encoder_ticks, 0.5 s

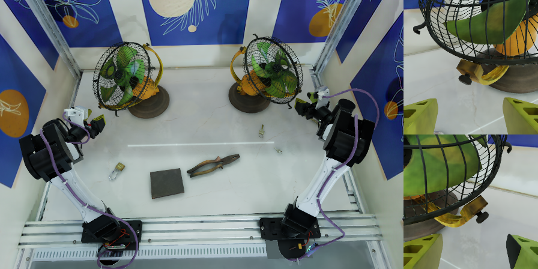R joints -30 122 58 48 -54 -13, 493 -429 102, 89 42 -17, 43 -90 0, 53. L joints 32 114 42 56 56 14, 433 412 103, 90 -41 -17, -41 -91 0, 54. Camera -178 -13 962, 51 0 -86, -2 -100 -2
1711,3430,2706,2590,1435,1906,53,2413,3340,2523,2689,2681,2205,54

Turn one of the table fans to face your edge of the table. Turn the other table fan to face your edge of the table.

1741,3506,2836,2507,1396,1879,55,2364,3432,2665,2621,2711,2225,55
